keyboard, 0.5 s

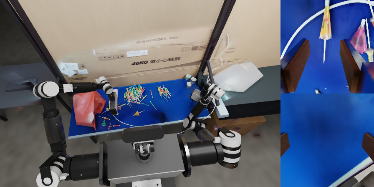R 419 1167 615, 2 100 2, 79 0 -62, 74. L -218 1149 569, 0 100 1, -8 -1 100, 30. Camera 1218, -2 85 53, 100 3 0

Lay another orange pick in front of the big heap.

L> d7 f47 w1 e2 x4
